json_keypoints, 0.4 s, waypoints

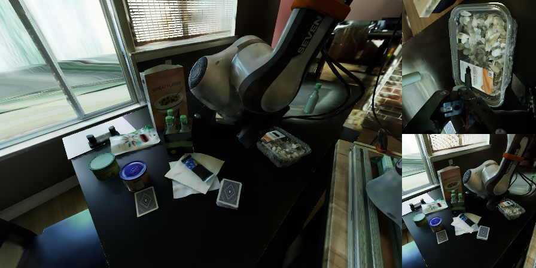R 346 -47 132, -35 -62 -70, 36 60 -71, 55. Camera 249 431 463, 51 -63 -59, -80 -60 -4
{"arm": {"points": [388.5, 27.9, 216.5, 332.8, -69.1, 159.1, 359.7, -23.9, 105.6]}}

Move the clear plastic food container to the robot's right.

{"arm": {"points": [392.5, 29.7, 210.5, 334.9, -67.0, 154.7, 361.0, -22.4, 100.6]}}
